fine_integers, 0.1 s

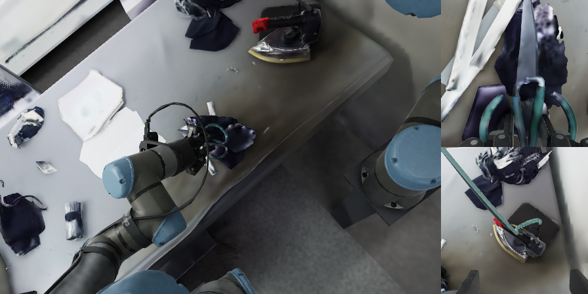R 374 -373 428, 48 -2 -88, -2 -100 2, 88. L 354 -4 85, 19 -62 -77, 50 -61 61, 29. Camera -1 -1 864, 39 -2 -92, -56 -80 -22
37366,-37295,42791,30265,-189,7653,8758,35384,-416,8538,23366,7155,-43,2888

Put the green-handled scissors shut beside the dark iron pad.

37367,-37295,42792,30265,-189,7653,8760,35173,-374,13304,23358,7139,3,0
